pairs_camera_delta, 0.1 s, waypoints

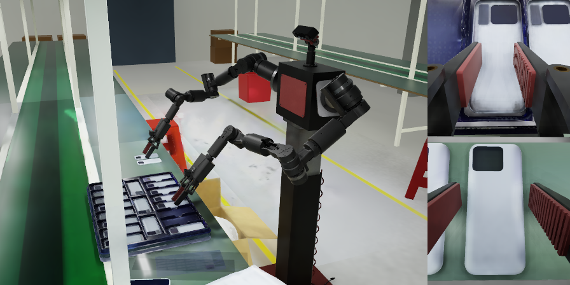R -379 66 2308, -54 84 10, -34 -32 88, 64. L -155 240 1723, -61 79 5, -34 -32 88, 31. Camera 871, 0 -94 -34

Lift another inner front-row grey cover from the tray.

R: position x=+0 y=-5 z=-2 rotation rx=-0.3 ry=+0.0 rz=+0.0 grip=+2 | L: position x=+1 y=-5 z=-2 rotation rx=+0.2 ry=+0.0 rz=-0.4 grip=+5
